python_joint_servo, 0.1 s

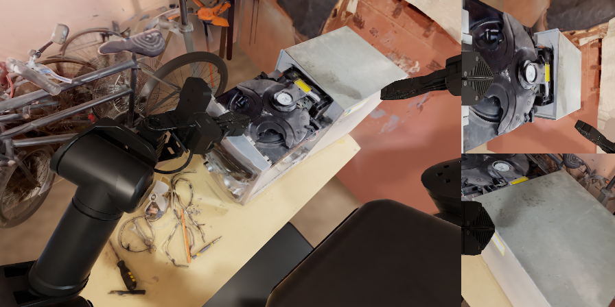R joints -30 -156 74 -122 -150 36 31, 223 -511 341, 59 27 -76, -50 -62 -60, 0. L joints -67 27 -59 -110 54 54 -31, 393 -163 335, -2 -84 -54, -100 3 -2, 0. Camera 172 54 816, 33 -26 -91, -62 -78 0
right.servo_j([-0.525, -2.725, 1.290, -2.121, -2.609, 0.620, 0.539])
right.gripper.move(0.000)
left.servo_j([-1.177, 0.479, -1.027, -1.925, 0.945, 0.934, -0.543])
left.gripper.move(0.000)

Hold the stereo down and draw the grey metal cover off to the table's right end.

right.servo_j([-0.597, -2.677, 1.519, -2.208, -2.693, 0.565, 0.580])
left.servo_j([-1.175, 0.490, -1.043, -1.921, 0.940, 0.955, -0.539])
